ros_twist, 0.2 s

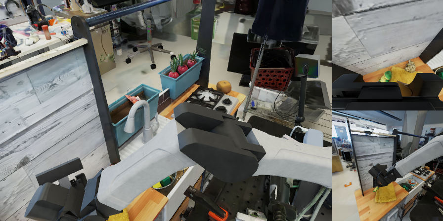R 521 334 199, 80 -16 -58, -25 -96 -8, 53. Camera 132 436 777, 47 -63 -61, -80 -60 0

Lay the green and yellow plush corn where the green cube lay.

twist: {linear: {x: 0.063, y: -0.003, z: -0.077}, angular: {x: 0.00, y: 0.00, z: 0.00}}
gripper: {position: 0.053}
